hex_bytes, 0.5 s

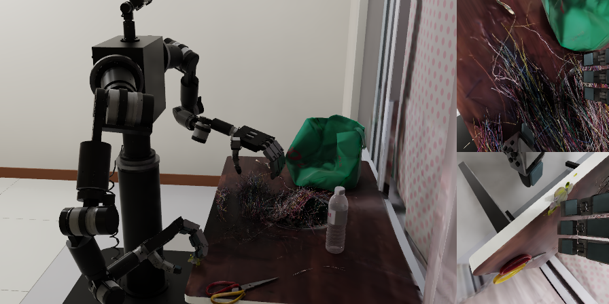R -132 918 1450, 58 77 -27, -80 59 -6, 55, tips -111 -59 135, -117 -120 128, -93 -142 135, -69 -160 128. L 96 807 1991, -11 98 16, 99 9 12, 114, tips -110 42 144, -160 174 128, -136 196 128, -107 213 121. Camera 913, 0 34 94, 100 0 0

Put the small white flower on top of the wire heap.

7CB7B88067FB8047FD9F47FF7D07DF83E84E7E085E87A7ED8538757EA800800800800800800009800800800800800800800800800800800800
